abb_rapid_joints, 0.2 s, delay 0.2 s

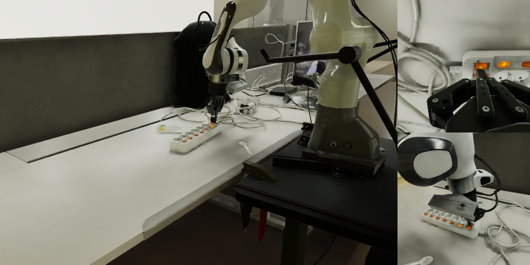R joints -11 29 0 -134 13 169 -30, 524 -108 55, 13 1 -99, -11 99 0, 0. Camera -297 1060 465, 58 -75 -31, -79 -61 0
MoveAbsJ [-11.0,28.8,0.5,-133.9,12.7,169.3,-29.8], vmax, fine, tool0;
g_MoveTo 0.0;

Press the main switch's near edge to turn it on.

MoveAbsJ [-20.5,25.7,9.8,-141.0,17.1,178.8,-35.9], vmax, fine, tool0;
